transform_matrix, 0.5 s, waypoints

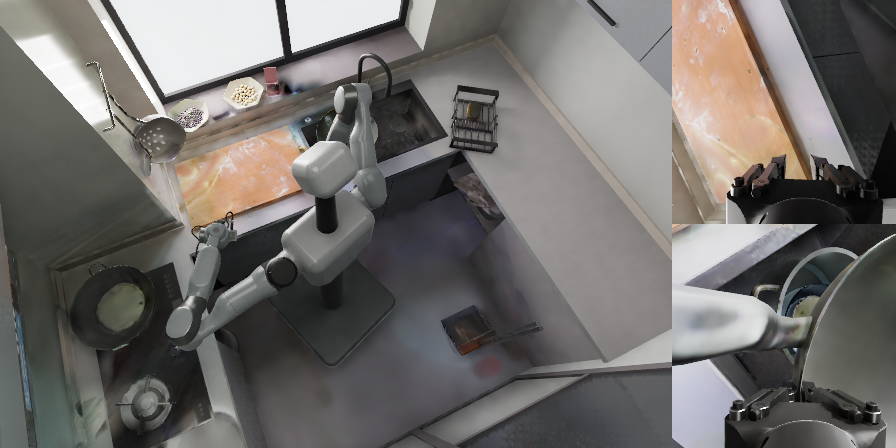R 366 -456 78, 17 -48 -86, 54 -69 49, 7. L 419 240 212, 48 -21 -85, -58 65 -49, 29. Camera -395 335 1776, 28 -27 -92, -69 -72 0
right matrix: 0.826 0.537 0.170 0.366 0.545 -0.688 -0.479 -0.456 -0.140 0.489 -0.861 0.078; gripper: 0.007
left matrix: -0.660 -0.579 0.479 0.419 -0.726 0.655 -0.210 0.240 -0.192 -0.486 -0.852 0.212; gripper: 0.029

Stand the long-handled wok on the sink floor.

right matrix: 0.918 0.392 0.064 0.326 0.369 -0.779 -0.507 -0.649 -0.149 0.489 -0.860 0.020; gripper: 0.000
left matrix: -0.660 -0.579 0.479 0.419 -0.727 0.654 -0.210 0.240 -0.191 -0.487 -0.852 0.212; gripper: 0.030
